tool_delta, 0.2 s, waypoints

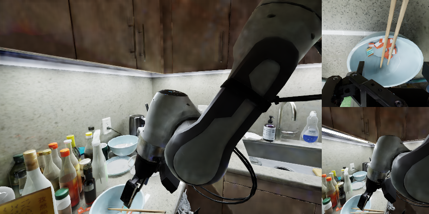R -88 337 359, -33 93 15, -41 0 -91, 89. Camera 488, -1 17 99, 100 3 0

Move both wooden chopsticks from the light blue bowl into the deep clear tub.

R500501508500500499460
